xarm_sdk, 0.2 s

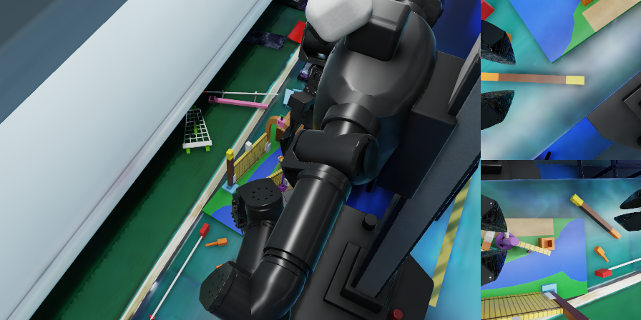R 161 -11 161, 10 50 -86, 98 -18 1, 20. L 146 261 97, 0 -1 -100, -73 68 0, 30. Camera -68 731 1265, 26 -50 -83, -89 -46 0
right.set_servo_cartesian([161.3, -11.2, 161.3, 179.5, -30.9, 79.7])
right.set_gripper_position(183)
left.set_servo_cartesian([145.9, 261.4, 97.0, -179.8, -0.3, -132.8])
left.set_gripper_position(281)

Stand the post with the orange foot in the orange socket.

right.set_servo_cartesian([161.2, -11.2, 161.0, 179.6, -30.8, 79.7])
right.set_gripper_position(181)
left.set_servo_cartesian([144.0, 256.8, 94.9, -179.8, -0.3, -133.2])
left.set_gripper_position(279)
